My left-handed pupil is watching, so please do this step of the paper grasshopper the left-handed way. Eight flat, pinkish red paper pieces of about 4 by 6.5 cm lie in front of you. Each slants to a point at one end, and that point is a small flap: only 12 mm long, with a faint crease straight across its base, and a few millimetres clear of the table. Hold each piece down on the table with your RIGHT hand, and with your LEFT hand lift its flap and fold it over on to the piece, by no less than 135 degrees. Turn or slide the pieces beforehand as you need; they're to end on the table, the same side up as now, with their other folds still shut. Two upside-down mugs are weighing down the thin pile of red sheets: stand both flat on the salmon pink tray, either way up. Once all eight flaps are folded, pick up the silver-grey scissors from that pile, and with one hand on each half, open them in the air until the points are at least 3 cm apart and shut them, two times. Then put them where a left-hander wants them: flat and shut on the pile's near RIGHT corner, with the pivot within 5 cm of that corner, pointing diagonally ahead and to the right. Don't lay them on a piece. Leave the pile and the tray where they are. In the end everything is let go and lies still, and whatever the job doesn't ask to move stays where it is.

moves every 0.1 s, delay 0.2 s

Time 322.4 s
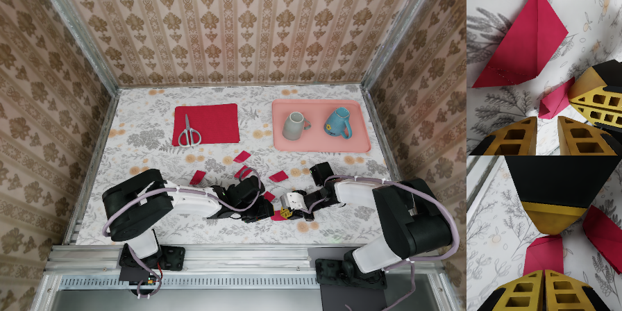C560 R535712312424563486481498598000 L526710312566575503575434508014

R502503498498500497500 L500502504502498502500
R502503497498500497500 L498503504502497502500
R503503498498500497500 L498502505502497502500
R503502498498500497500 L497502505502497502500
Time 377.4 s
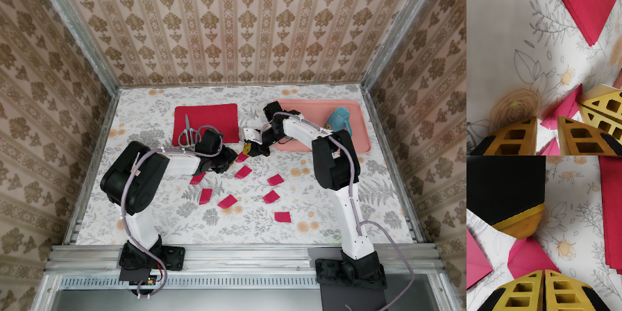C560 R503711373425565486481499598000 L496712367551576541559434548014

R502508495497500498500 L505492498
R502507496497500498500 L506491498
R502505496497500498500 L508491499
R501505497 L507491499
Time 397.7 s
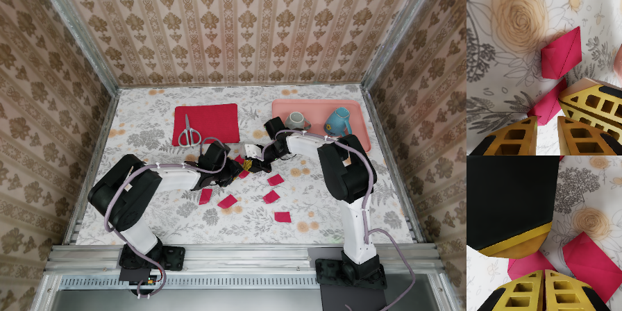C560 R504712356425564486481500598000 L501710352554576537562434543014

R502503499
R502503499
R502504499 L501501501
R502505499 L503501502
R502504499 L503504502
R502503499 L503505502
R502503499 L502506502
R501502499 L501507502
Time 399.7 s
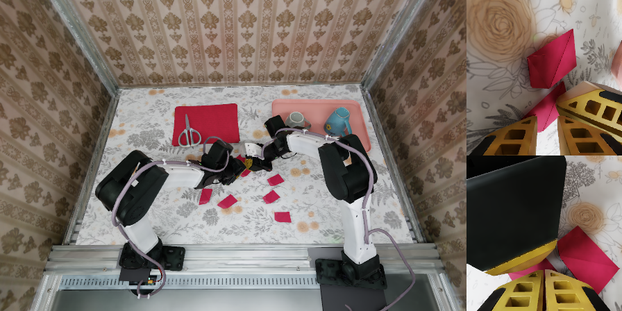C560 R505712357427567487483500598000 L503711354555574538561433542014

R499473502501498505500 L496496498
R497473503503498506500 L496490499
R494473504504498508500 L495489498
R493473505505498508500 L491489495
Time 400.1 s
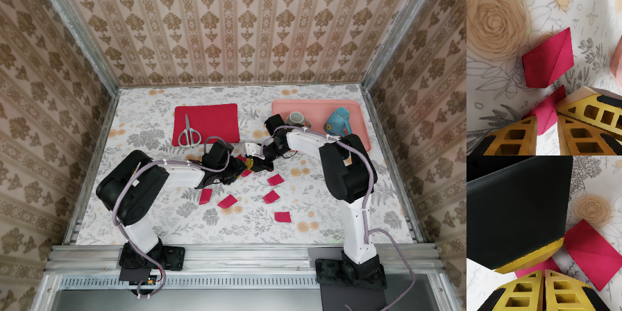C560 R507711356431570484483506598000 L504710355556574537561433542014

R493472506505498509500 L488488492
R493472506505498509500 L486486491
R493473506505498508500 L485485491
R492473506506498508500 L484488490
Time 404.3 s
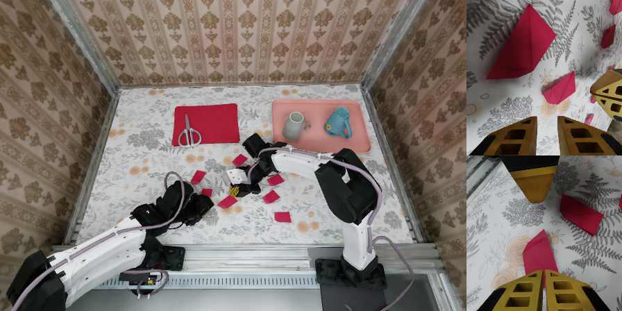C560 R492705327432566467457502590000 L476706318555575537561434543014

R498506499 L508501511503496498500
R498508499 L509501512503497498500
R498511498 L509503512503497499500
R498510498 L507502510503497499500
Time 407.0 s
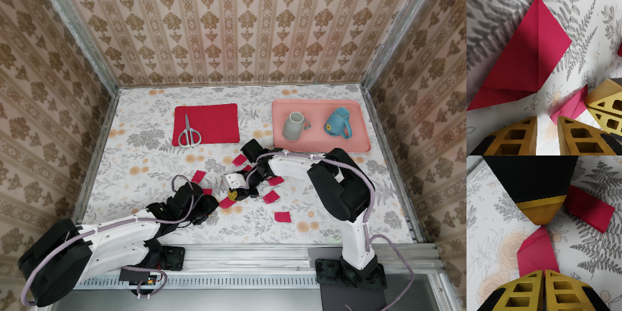C560 R491711326432566467457501590000 L480712321553576538561435545014

R500502499 L500503501
R500502499 L502503502
R500502498 L504503503
R500502498 L505502504
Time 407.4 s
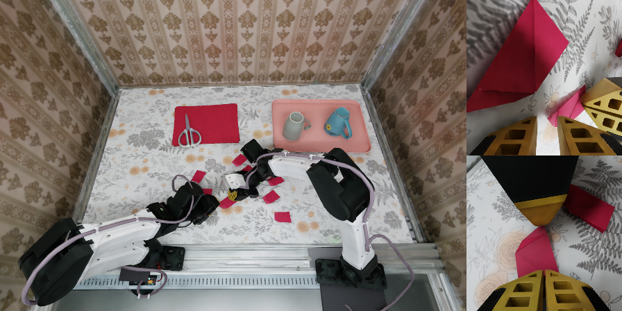C560 R491711327432566467457501590000 L480712321554575539560434545014

R501505498 L505502503
R502508497 L505501502
R503508497 L504496501
R503508497 L504493501
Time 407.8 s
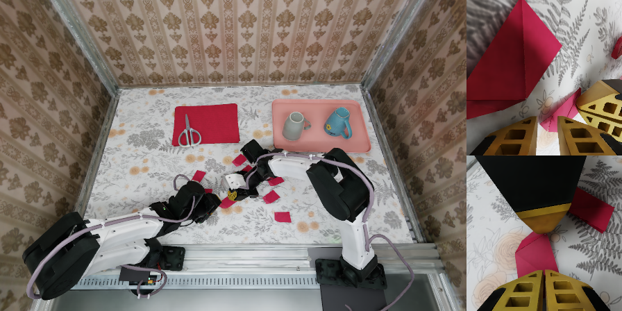C560 R490711327432566468457500590000 L482712323554574540559433544014

R504509497 L504491501
R504508497 L505491499
R504507497 L506489499
R504506497 L507490500
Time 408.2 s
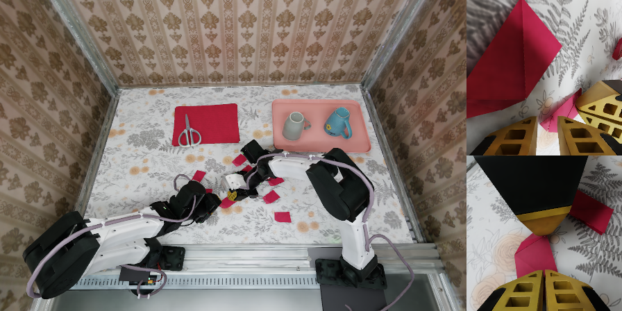C560 R490711327431565468457499590000 L482712323553575540560434545014

R503505497 L507491502
R504505498 L507492502
R504505498 L506492503
R503505498 L506492503
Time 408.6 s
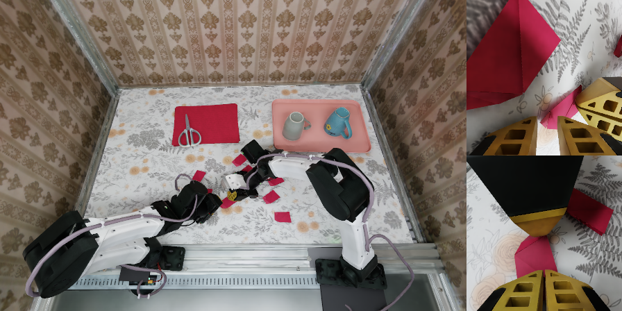C560 R490711327431564468457499590000 L482712322552576539561435545014

R503504498 L505492503
R503504498 L505493503
R503504498 L505493503
R503504498 L505493503
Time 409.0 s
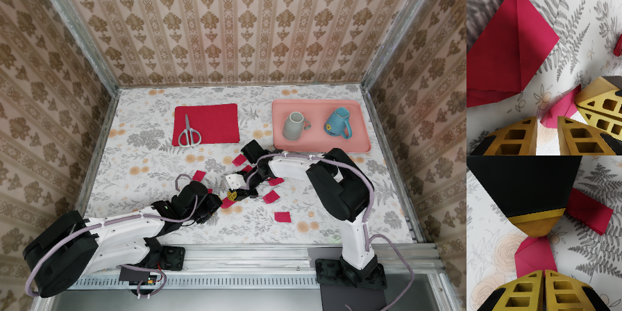C560 R490711327431564468457499590000 L483712322553576538561435545014

R503504498 L504494503
R503504498 L503496502
R503504498 L502498501
R503504499
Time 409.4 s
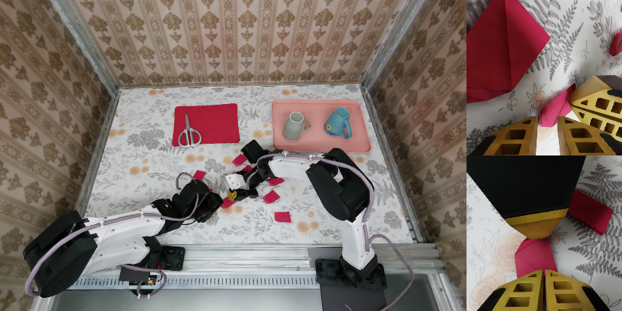C560 R490711327431564468457499590000 L484710322553576538561435545014

R503504498
R502504498
R502503498
R502503498
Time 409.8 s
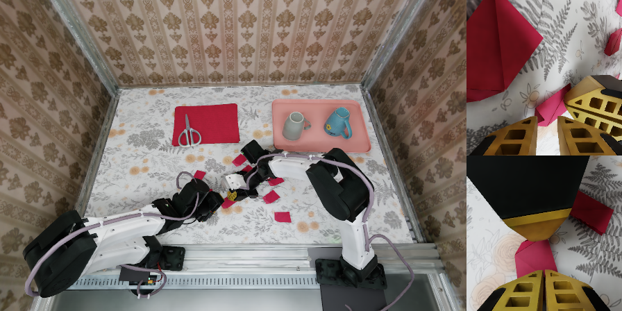C560 R490712327431565468457499590000 L484710323553575539560434545014

R502503498
R502503498
R502503498
R502503498 L499501499
R502503498 L498501499
R502503498 L498502500
R502502498 L498502500
R502502499 L498501499
R502502499 L499501499
R502504498 L500501501
R503506498 L501500502
R502505498 L503500503
R502503499 L505500504
R502503499 L506498504
R502503499 L506495505
R502503499 L506493505
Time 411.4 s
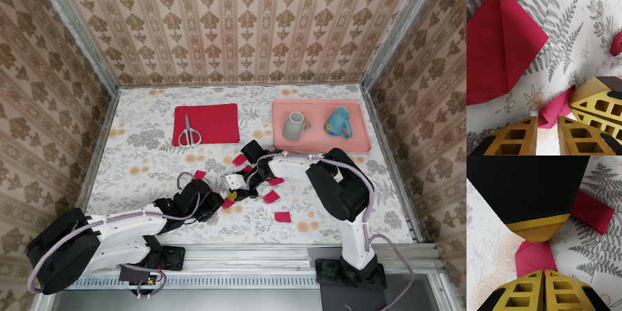C560 R490712327431565468457499590000 L484711323552577538561436546014

R502503498 L506493504
R502503499 L505493504
R502503499 L505494504
R502503499 L505494504
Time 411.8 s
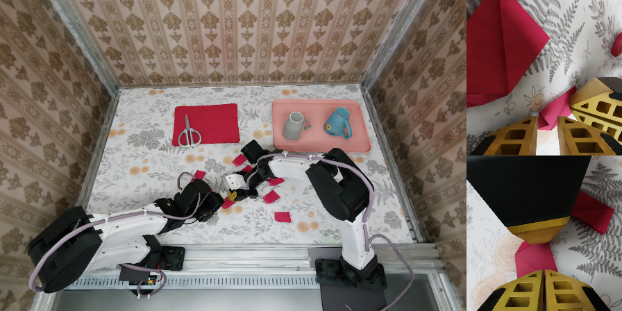C560 R490712327431565468457499590000 L484711323552576538561436546014

R502504498 L505494504
R502503499 L504494503
R502503499 L504494503
R502503499 L504494503
R502503499 L504494503
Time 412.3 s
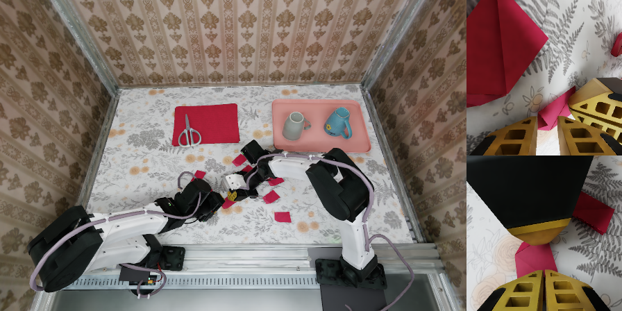C560 R490712327431565468457499590000 L484711323552577537562436546014

R502503499 L504495503
R502503499 L504495503
R502503499 L504495503
R502503499 L504495503
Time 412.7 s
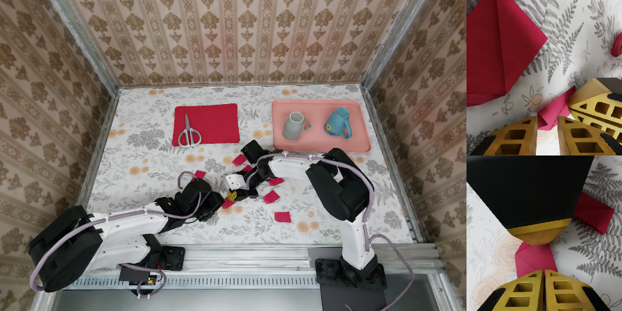C560 R490712327431565468457499590000 L484711323552577537562436546014

R502503499 L504495503
R502503499 L504495503
R502503499 L503495503
R502504499 L503496503
R502503499 L503496503
R502504499 L503496503
R502503499 L503496503
R502503499 L503496503
R502504499 L503496502
R502504498 L503496502
R502503498 L503497502
R502503498 L502497502
R501504498 L502498501
R502504498 L494508495498500503500
R502504498 L483523486493500508500
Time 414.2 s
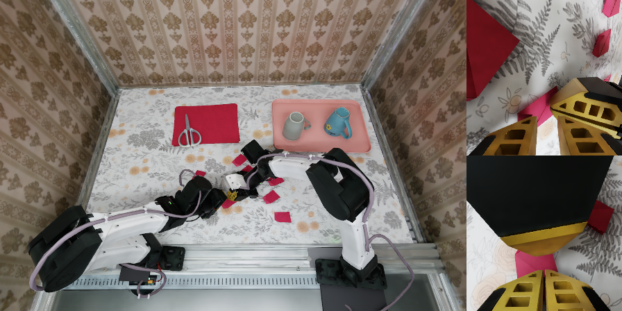C560 R490712327431564467457499590000 L488706326556571542557430542014

R502504498 L480527484492500510500
R500500500500500500500 L500500500500500500500
L500500500
L501498501
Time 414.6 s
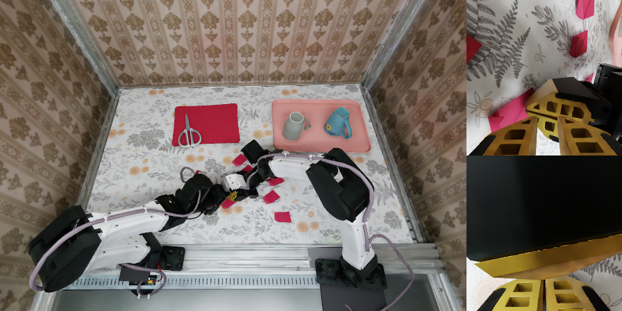C560 R490712327431564467457499590000 L490704328559568544555427540014

hold
L499502499
L498502499
L498503498
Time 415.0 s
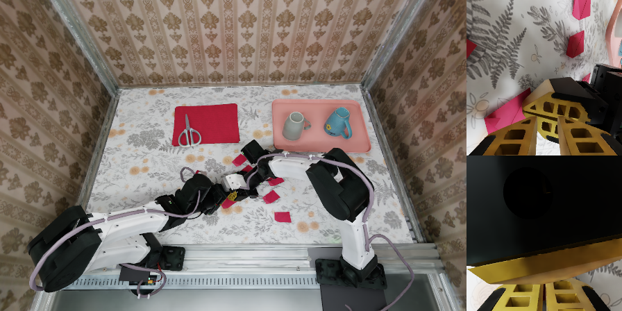C560 R490712327431564467457499590000 L490703328560567545554425539014

L498503498
R500496500 L494504496497500504500
R500491500 L490505493496500506500
R500487500 L487506491494500507500
R500484500 L486507490494500508500
R499482501 L487508491494500508500
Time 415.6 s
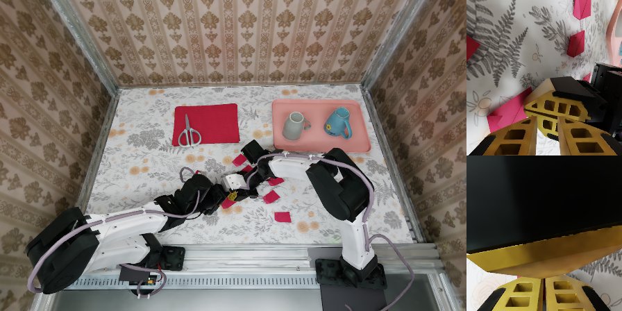C560 R490712326431564467457500590000 L489703327559567544554426540014

R499479501 L488507492494501507500
R498477502 L489505493495501507500
R498474503503500501500 L490503494495501506500
R496472505504500502500 L491502495496501506500
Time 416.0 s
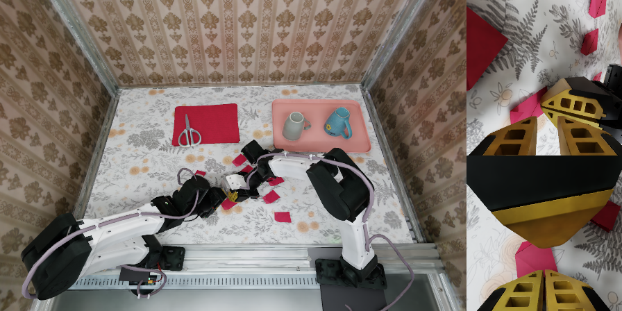C560 R491711325433565465457503590000 L486705325556572541558430543014

R495472507505500503500 L493501497497501505500
R493472509506500504500 L495501498498501504500
R492472511506500505500 L496500499498501503500
R491472511507500506500 L497499500
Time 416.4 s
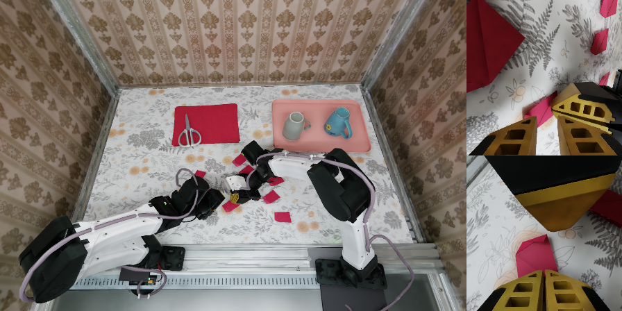C560 R493711323435567463457508590000 L485706323554575539560434545014

R490472512507500507500 L498498500
R490472513508500507500 L498498500
R490473513507500507500
R489474512506499508500
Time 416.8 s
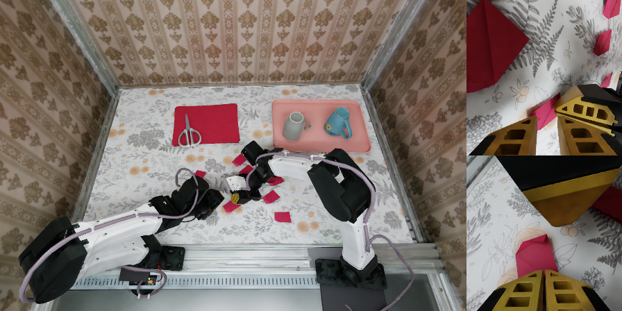C560 R493711323437568463457509590000 L484706323553576539561435545014

R488476510505499509500
R491482506503499508500
R494489502501499506500
R495494501500499505500
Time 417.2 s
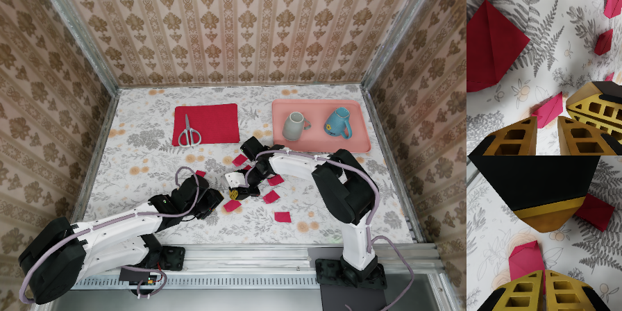C560 R492707326435569467458503591000 L484706323552577538562436545014

R496496501500499504500
R497497501
R498499502
R499500502
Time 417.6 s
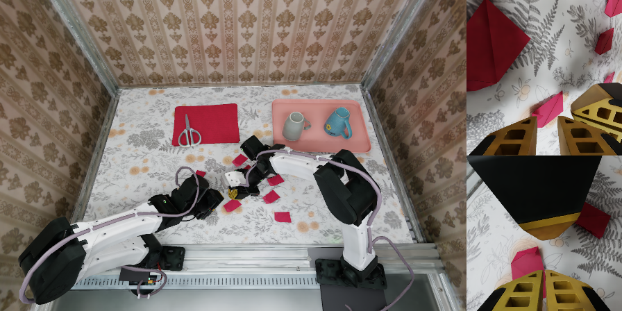C560 R491705325434567466457503590000 L484705323552577537562436545014

R499500502
hold
hold
hold
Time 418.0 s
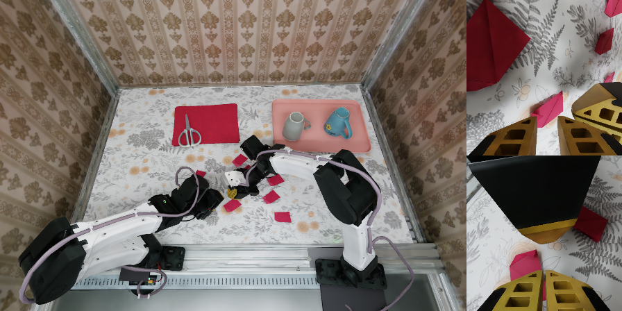C560 R491705326433566466457502590000 L484705323552577537562436545014

R503497499501508499500 L495494491501504499500
R505493497501515499500 L489488482501509499500
R507494496500515499500 L489491482500509500500
R509500495499518498500 L485509478498511503500
R509508495499519497500 L485524475495512506500
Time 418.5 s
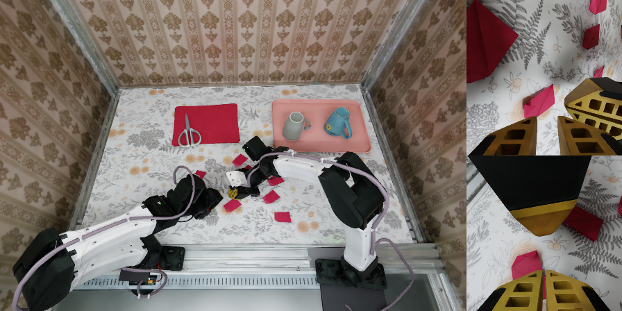C560 R491702325430565471462500592000 L483700322557573539560431540014

R511513491498518496500 L485527476496512505500
R506513496499514497500 L490528481496509505500
R501512502501509498500 L495528487496506504500
R500513503501507498500 L499526492496504504500
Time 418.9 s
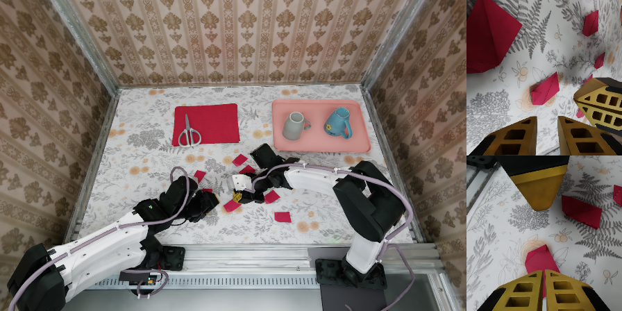C560 R495702322426565480475501597000 L481701318560573534564431534014

R502515501500505497500 L501523495497503502500
R503516498499504496500 L502518497499502501500
R504518497498503495500 L503515498
R504521496498503495500 L504513499
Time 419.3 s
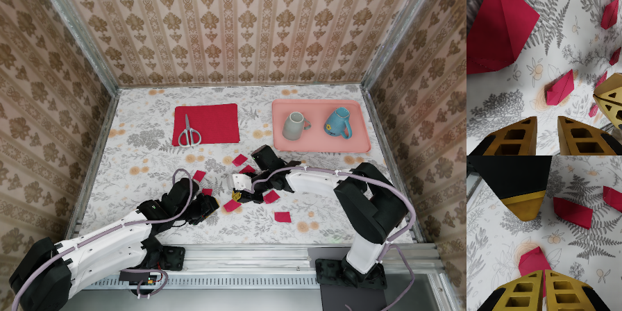C560 R494702324424564485479498598000 L481706317558576530567435535014

R504523496498503495500 L505515499
R505524495497503495500 L502514498
R505524494497503494500 L500513496
R506524494496503494500 L499510495
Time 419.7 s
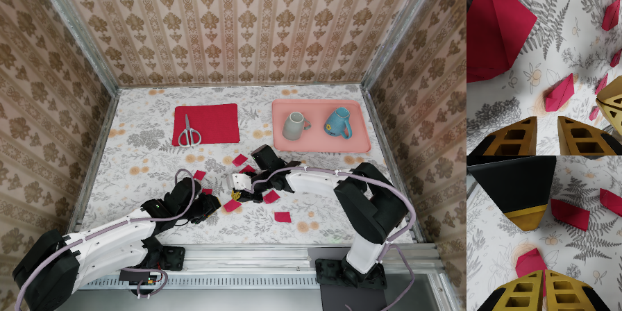C560 R493702324424563486479497598000 L482707318559575530567434534014

R506524494496503494500 L499511495
R506524494496503494500 L498512494
R506524494496503494500 L497512493
R505521494496503494500 L497510494
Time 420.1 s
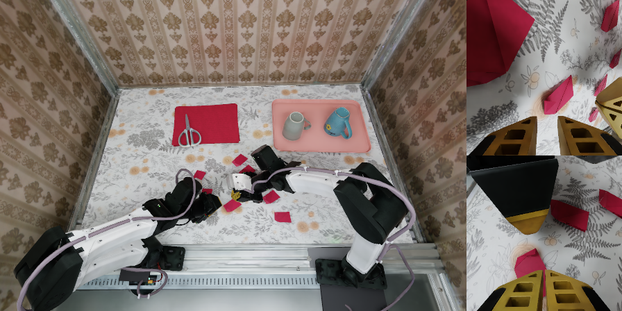C560 R493702324424563486480496598000 L483707319559574531566433534014

R503512497498502496500 L499506497
R501504500 L500502500
hold
hold
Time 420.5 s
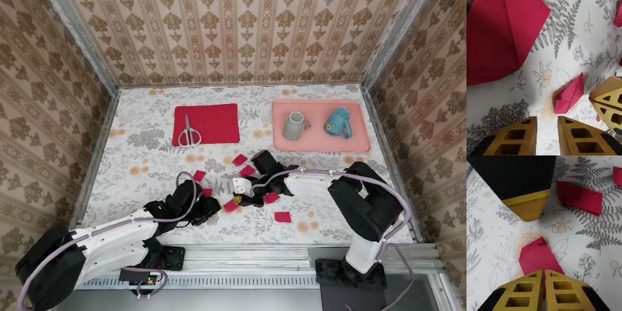C560 R495708323427567486482501598000 L482710317559575529567434534014

hold
hold
R499505500 L501502500
R497510501 L504502502
R498513501 L505502502
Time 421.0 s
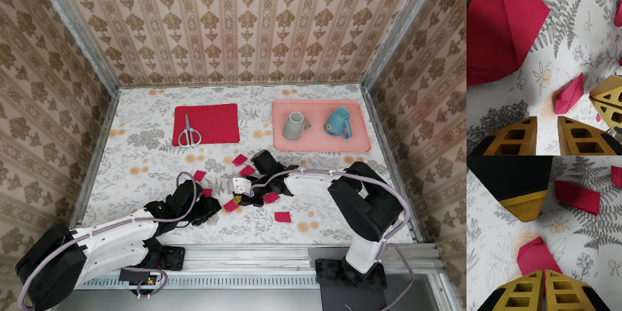C560 R495708323427567487482500598000 L482710317559575529567434534014

R499512500 L506500503
R500508499 L507497504
R500506499 L507496505
R501506498 L507496506
